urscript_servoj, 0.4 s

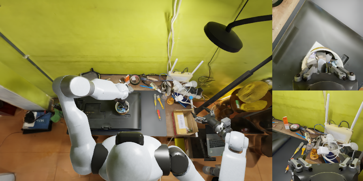R joints -131 49 110 123 51 -36 -56, 301 -435 277, 75 33 -58, 41 -91 2, 90. L joints -69 -81 121 -110 -135 38 -5, 378 79 109, -1 1 -100, -81 -59 0, 21. Camera 8 -16 1235, 41 -1 -91, 1 -100 1
servoj([-2.2797, 0.8619, 1.9180, 2.1458, 0.8830, -0.6200, -0.9762]) # right
rq_move(0) # right
servoj([-1.2007, -1.4148, 2.1118, -1.9196, -2.3568, 0.6581, -0.0925]) # left
rq_move(195) # left

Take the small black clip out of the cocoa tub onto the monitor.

servoj([-1.2720, -1.3943, 2.0950, -1.9313, -2.3538, 0.7162, -0.0511]) # left
rq_move(211) # left
